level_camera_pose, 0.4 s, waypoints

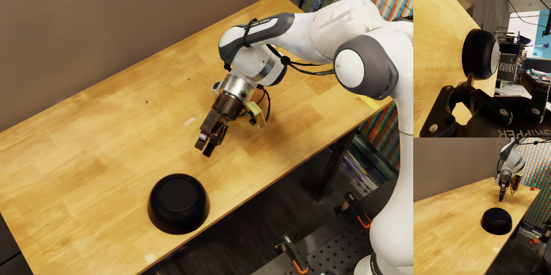R -7 1079 680, -48 41 -78, -22 -91 -34, 83. Camera 1181, 0 83 56, 100 0 0
R498770420452541422478409466083

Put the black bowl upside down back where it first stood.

R498769420452540422478408466083
